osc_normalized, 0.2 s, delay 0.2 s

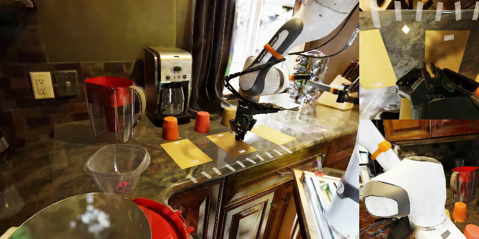R 348 -262 14, 4 3 -100, 70 71 5, 18. Camera 326 593 416, 31 -87 -37, -94 -35 4

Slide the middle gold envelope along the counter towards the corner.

[0.051, 0.048, 0.000, 0.001, -0.001, 0.029, 0.58]
